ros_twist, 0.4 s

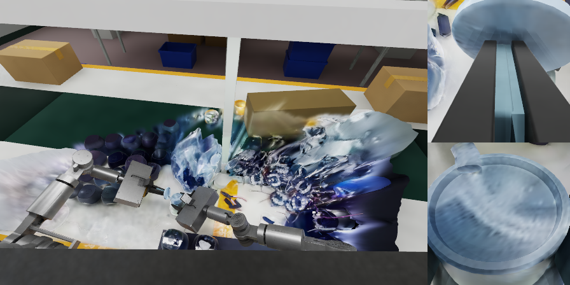R 382 140 102, 44 75 -50, 86 -51 -1, 47. L 402 206 142, -6 -85 -52, -100 7 -1, 0. Base. Camera 73 0 808, 66 1 -75, 1 -100 0

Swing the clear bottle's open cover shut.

right_twist: {linear: {x: -0.001, y: 0.002, z: 0.000}, angular: {x: 0.00, y: -0.01, z: 0.01}}
right_gripper: {position: 0.043}
left_twist: {linear: {x: -0.019, y: -0.079, z: 0.019}, angular: {x: 0.02, y: 0.00, z: 0.00}}
left_gripper: {position: 0.000}
cmd_vel: {linear: {x: 0.000, y: 0.000}, angular: {z: 0.000}}
